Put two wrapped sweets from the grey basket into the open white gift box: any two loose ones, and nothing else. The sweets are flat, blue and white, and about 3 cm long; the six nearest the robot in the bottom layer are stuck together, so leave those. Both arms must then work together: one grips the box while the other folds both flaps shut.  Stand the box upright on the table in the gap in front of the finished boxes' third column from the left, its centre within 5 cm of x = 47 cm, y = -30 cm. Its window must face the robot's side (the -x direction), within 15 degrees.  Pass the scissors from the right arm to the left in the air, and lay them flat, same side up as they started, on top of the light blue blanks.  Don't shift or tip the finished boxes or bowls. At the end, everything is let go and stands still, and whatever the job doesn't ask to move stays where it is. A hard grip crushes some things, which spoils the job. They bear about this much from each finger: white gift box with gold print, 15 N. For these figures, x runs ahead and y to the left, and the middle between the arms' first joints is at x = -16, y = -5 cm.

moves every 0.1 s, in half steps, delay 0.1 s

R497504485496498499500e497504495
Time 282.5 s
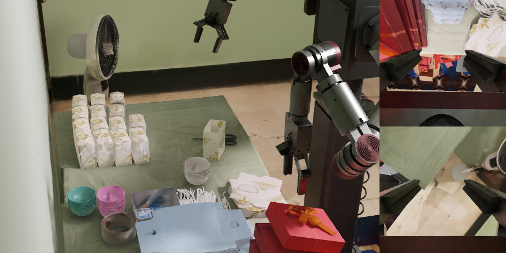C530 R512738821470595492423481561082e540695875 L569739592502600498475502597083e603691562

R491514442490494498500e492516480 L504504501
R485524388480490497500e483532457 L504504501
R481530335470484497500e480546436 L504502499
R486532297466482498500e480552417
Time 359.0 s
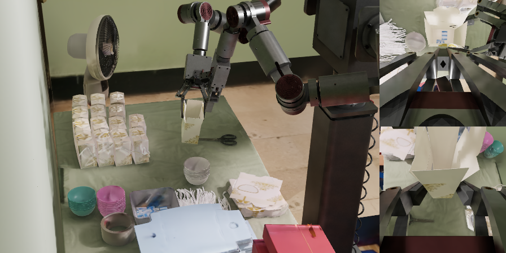C530 R501745695489583445402483494052e545704785 L513729684481594528498471596000e566681622

L473508500
L475510502
L479512503
L485512505
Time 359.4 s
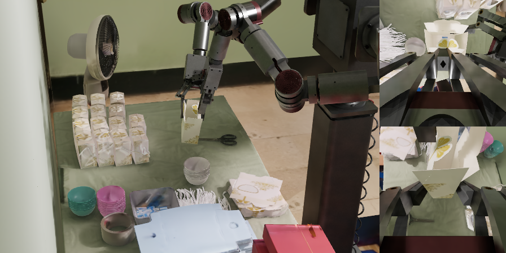C530 R500745695489583446402483494052e545704785 L508731684481594528497471596000e565678623

L489514504
L491516504
L493514504
L495510503
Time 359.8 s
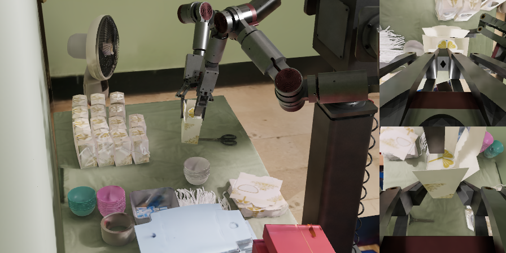C530 R500745695489583446402483494052e545704785 L505733685481594528498471596000e565678624

L498498500e497486495
L500490498e496482493
L499484494
L499474494
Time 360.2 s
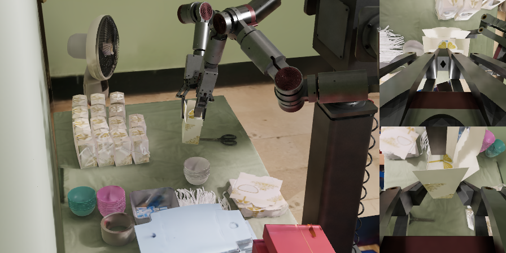C530 R501746695490584446402483493052e545704785 L505734685481594528498471596000e565677623

L499470494
L499472494
L499472494
L497472493
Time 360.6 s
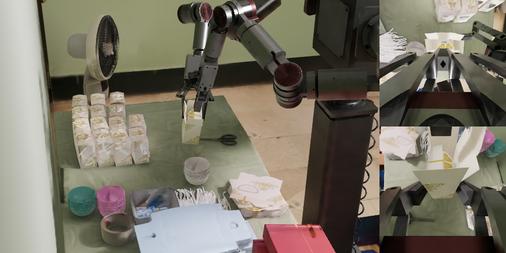C530 R501746695490584446402483493052e545704785 L505728684481594527498472596000e564673623

L497482497
L500494500
hold
hold
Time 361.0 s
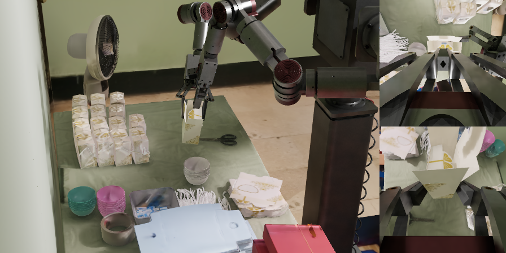C530 R501746695490584446402483493052e545704785 L505725683481594527498472596000e564671623

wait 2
L493490496
L487482495
L482480496
L480484497
L476488498
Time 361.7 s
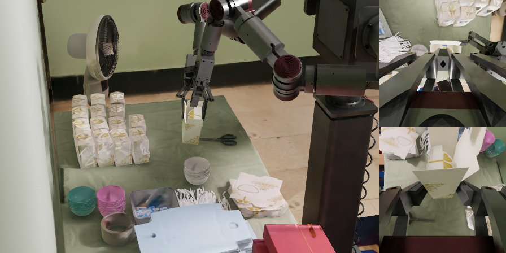C530 R501746695490584446402483493052e545704785 L502723682481594527497472596000e564668624

L473492500
L473494500
L475494502
L475496502
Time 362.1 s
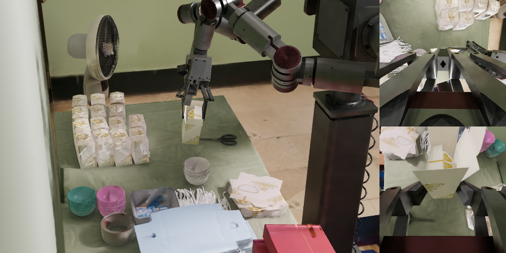C530 R501746695490584446402483493052e545704785 L497722681481594528498471596000e564663628

L475496502
L478504505e507464541
L482512506e510468544
L490514506
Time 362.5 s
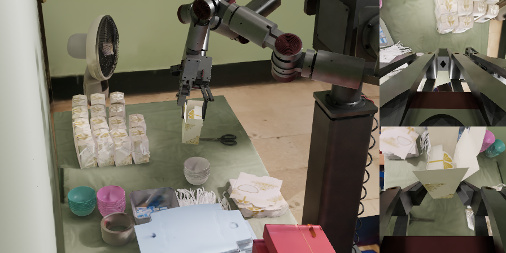C530 R501746695490584446402483493052e545704785 L492722682481594528498471596000e564658633

L501514506e502504511
L513512505e496522481
L522510501e494530466
L526510496
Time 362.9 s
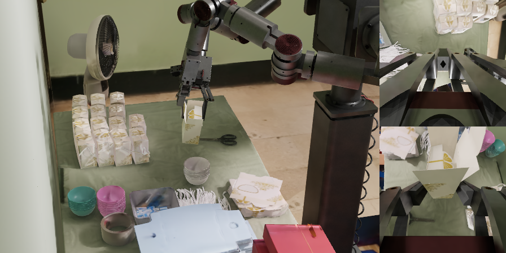C530 R501746695490584446402483493052e545704785 L492723684480594528498471596000e564658634

L527510498
L525512498
L523514499
L520520503
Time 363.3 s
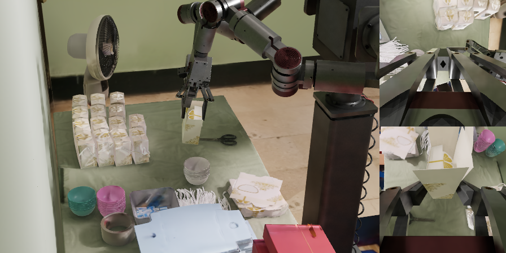C530 R501746695490584446402484493052e545704785 L498725684480594528498471596000e564665626

L520522503
L518524502
L516522504
L511520505
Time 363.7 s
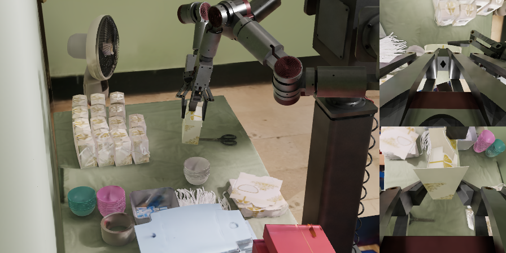C530 R501746695490584446402484493052e545704785 L501729685480594528498471596000e564670623

L505520503
L503520503
L503520505
L503516503
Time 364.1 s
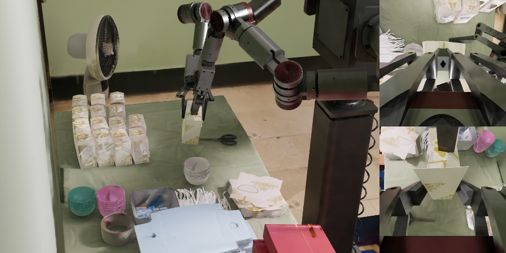C530 R501746695490584446402484493052e545704785 L503733686480594528498471596000e564673622

L503512503e499498496
L502502500e499492496
L501492496
L502484492
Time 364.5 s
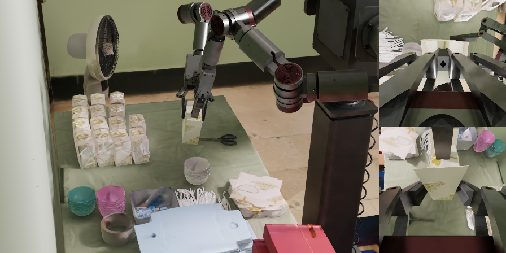C530 R501746695490584446402484493052e545704785 L503735686481594528498471596000e565673622

L502480490
L502476490
L504476491
L505478489
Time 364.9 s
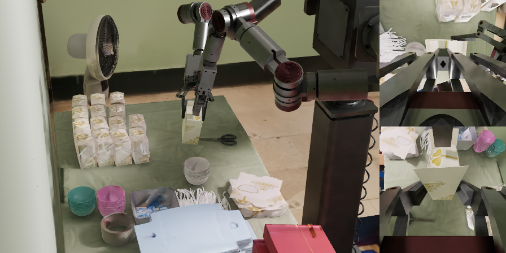C530 R501746695490584446402484493052e545704785 L504731684481594527498472596000e564672620

L505478487
L505478487
L507480487
L505484489
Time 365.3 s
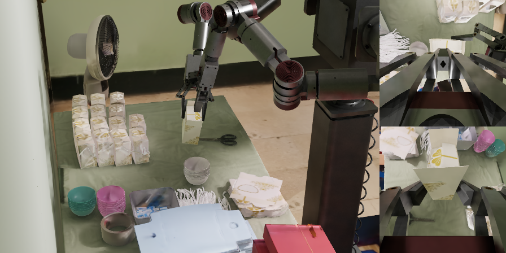C530 R501746695490584446402484493052e545704785 L505727681481594527498472596000e564670618

L502488492
L503494497
hold
hold
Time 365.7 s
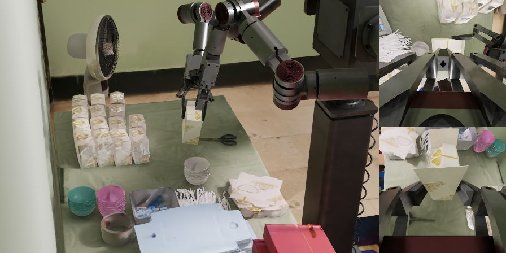C530 R501746695490584446402484493052e545704785 L506725680481594527498472596000e564669616

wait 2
R495500503e500500502
R481496512e497498503
R463492524498502500500e492496506
R448490539496502501500e489496512
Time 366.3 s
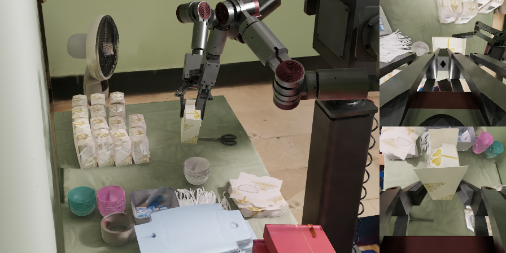C530 R499744696490583445402483493052e545703785 L506725680481594528498472596000e564669616

R432490552e484494515
R425492567496502499500e480490516
R422494576e479490520
R420496586494502499500e474488525
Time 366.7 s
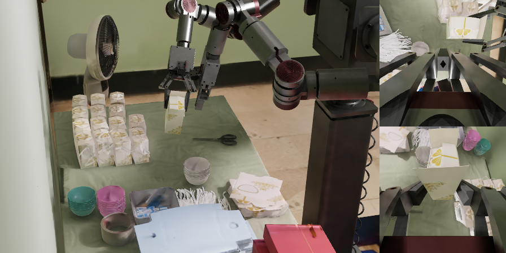C530 R485742707489581443402482493052e541702788 L506725680481594528498472596000e564669616

R423498593492502498500e473488527
R430502599492502498500e472488530
R442506599492498498500e472488532
R450508599490498498500e473486535
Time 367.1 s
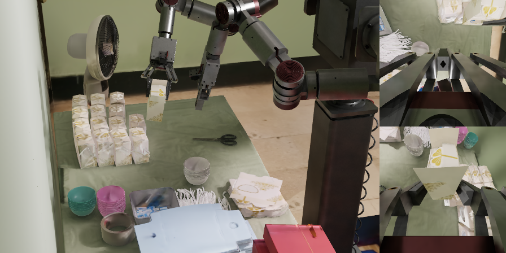C530 R471741723488578439402480493052e536699792 L506725680481594528498472596000e564669616

R460508593488498499500e475488535
R467508587486496499500e475488537
R478510577486496499500e477488538
R484506568485496501500e480490534
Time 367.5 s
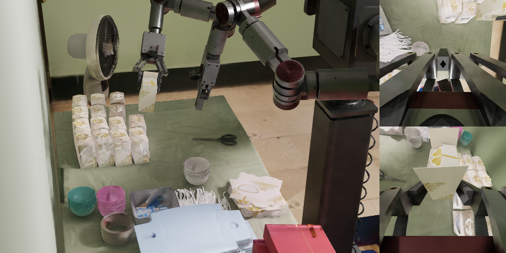C530 R462744745491572432403479491052e531696800 L506725680481594528498472596000e564669616

R491504557487494503500e484492533
R495502548487496501500e485494529
R497502538489498502500e488494524
R498500526491498502500e492496517
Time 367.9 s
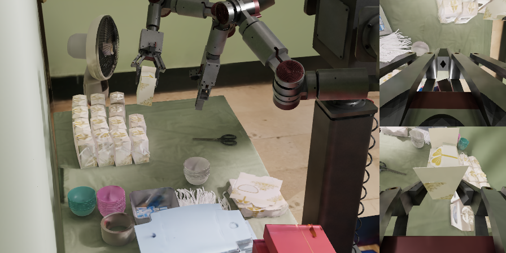C530 R460744756493565425404476489052e527694806 L506725680481594528498472596000e564669616

R499500514e495498511
R499500506e499500506
hold
hold
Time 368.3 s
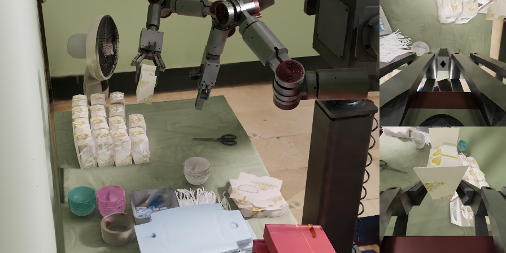C530 R459744759493563423404475489052e526694809 L506725680481594528498472596000e564669616

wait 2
R502504500 L500502500498504500514
R500508500 L502502500498510501506
R500518500 L503502503495520505506
R502524499 L505506503490528508500
R502528500 L508508502490530508500
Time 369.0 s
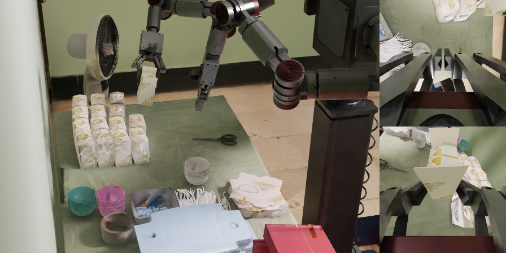C530 R460747759493563423404476488052e527695809 L507725680481594527509474596005e564669617

R502528500e504516519 L510508502490534508500
R502528500e503516521 L508506502489534510506
R501530502 L508506502488534509506
R500530502 L508508502488534509507
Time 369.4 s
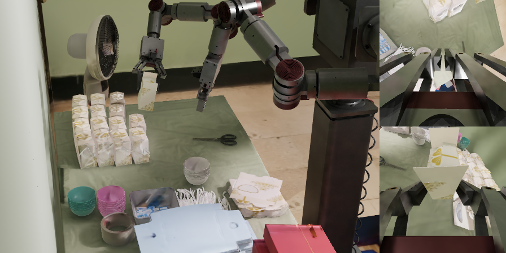C530 R460752758493563423404476489052e528698812 L508726681481595524534483593008e564669617

R500528502 L507508504489534510500
R502528500 L510508502490534508506
R502528500 L508508502488532507500
R502528500 L508506502488534509506
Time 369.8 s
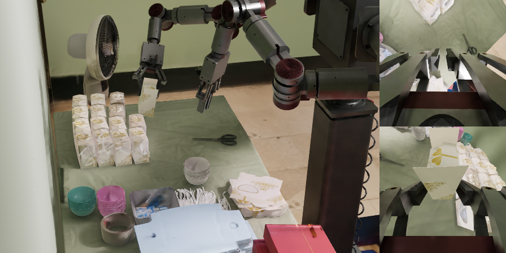C530 R460758758493563423404476488052e529700814 L510727681480596521557494582015e564669618

R500528500500500498500 L508506502489534510500
R500528500e497504522 L508508502489534510506
R500526502 L508508502489534510500
R501528504 L508508502488534507505
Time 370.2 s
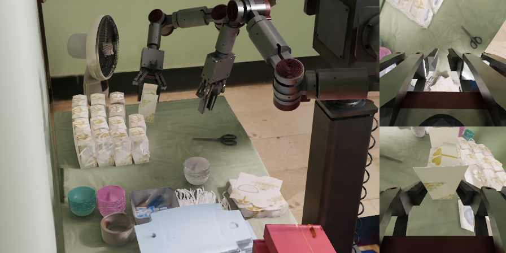C530 R460763758494563423404476488052e529701817 L512728682478596518576505565021e564669618

R501528502 L508508502488534507500
R500526502 L507508504489534510505
R500522502 L508508502489534510500
R500518502 L508508500489532510506
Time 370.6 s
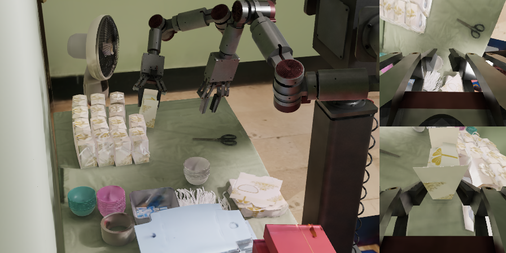C530 R460769758494563423404476488052e529702820 L513730682476596516589515543026e564669618

R500516500 L508508502489532510505
R500510502 L508508502488534509506
R500506502 L508508502488534507500
R500504500500500500531 L506508501490532508500
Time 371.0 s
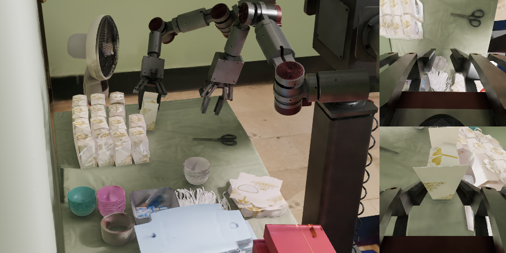C530 R460771758494563423404476488052e528702822 L515731683473595515595525518032e564670617

R500502500500500500531 L506506501490530508500e502514499
R499498504500500500521 L504506501492522506500e502512500
R499494506500500500505 L504506501495514503500
R498488510 L502502500498508501500
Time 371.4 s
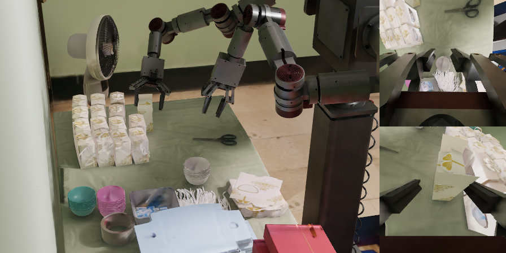C530 R460772758494563423403476489081e528702822 L516732683471595514595530500033e565672616

R499486512
R500490508
R500492508
R498490510
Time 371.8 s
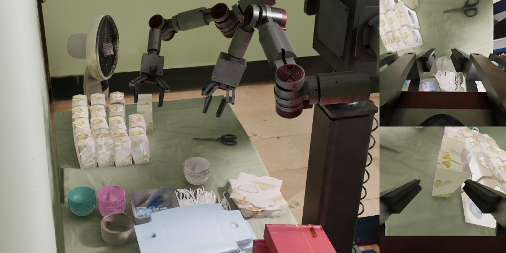C530 R460770762493564423403476489081e528702822 L516732683470594514595530497033e565672616

R498488510
R498492508
R499492506
R499492506
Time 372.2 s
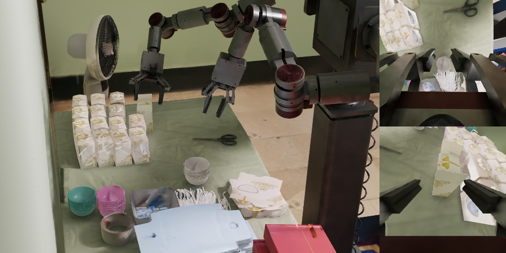C530 R460768763493563423403476489081e528701822 L516732683470594514595530496033e565672616

R499492506
R499492506
R499494506
R499496504
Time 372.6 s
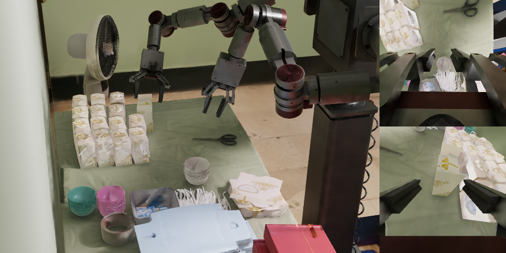C530 R460766764494563423404476489081e528701822 L516732683470594514595530496033e565672616

R499496504
R499494504
R499494504
R499496504
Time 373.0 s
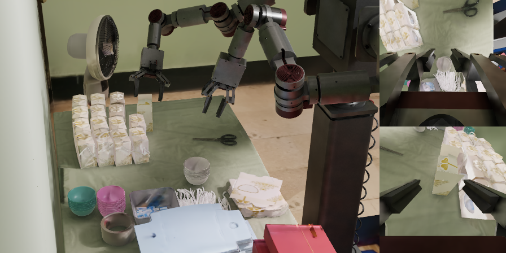C530 R460765765494563423404476489081e528701822 L516732683470594514595530496033e565672616

R499498504
R499496504
R500496502
R500496502
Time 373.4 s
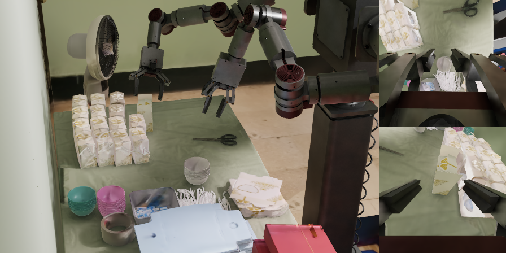C530 R459765766494563423404476489081e527700823 L516732683470594514595530496033e565672616

R499496504e499500512
Re499500512
R499500504
R501498502
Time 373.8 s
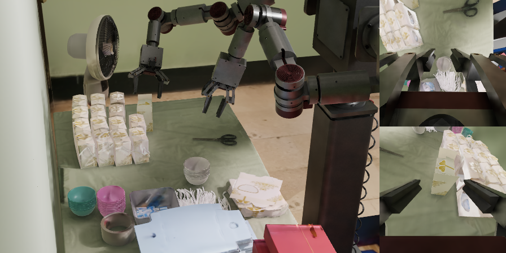C530 R459763766493563423404476489081e527701824 L516732683470594514595530496033e565672616

R501496504
R499498504
hold
hold
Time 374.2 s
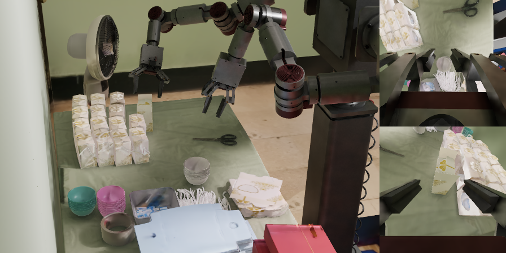C530 R459763767493563423404476489081e527701824 L516732683470594514595530496033e565672616

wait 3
R504500501502500499500e498498500
R510500502504502491500e499500494
R519500505506506485500e500500490
R528498504507508479500e506508483
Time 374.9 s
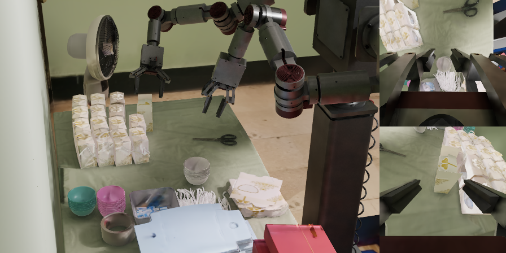C530 R460763768495565424402481490081e527701823 L516732683470594514595530496033e565672616

R538498503510510474500e509510479
R546496505513514470500e510512474
R551492504515514471500e514514468
R556488499518516469500e514512468
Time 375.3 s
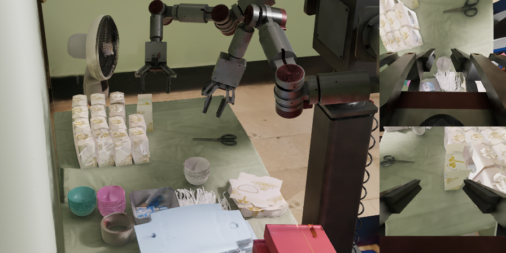C530 R468762769501571430400502500081e529702819 L516732683470594514595530496033e565672616

R558484497518516469500e515512471
R559482495517516473500e515512471
R557480495518516475500e517512473
R555480492518514477500e514510475
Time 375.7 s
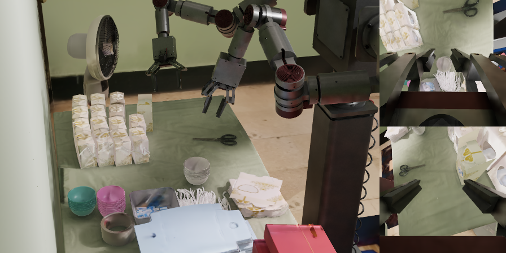C530 R480758769509578439404524515081e532705813 L516732683470594514595530496033e565672616

R551480493516514483500e513510478
R543484494513510487500e513508480
R534490496511506490500e509504488
R519492496506504493500e504502493
